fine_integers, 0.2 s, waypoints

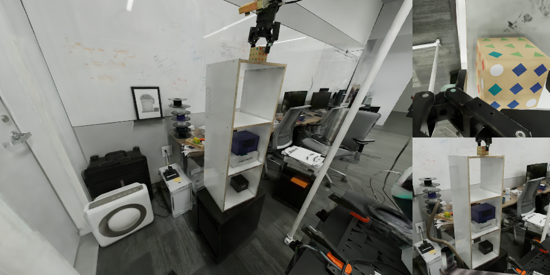R 652 -61 333, 12 -10 -99, 99 -7 13, 88. Camera 170 517 215, 78 -49 -40, -52 -85 3
65231,-6142,33284,21914,20227,286,8771

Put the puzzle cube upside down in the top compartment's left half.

65179,-6161,33348,22768,21282,3011,8800
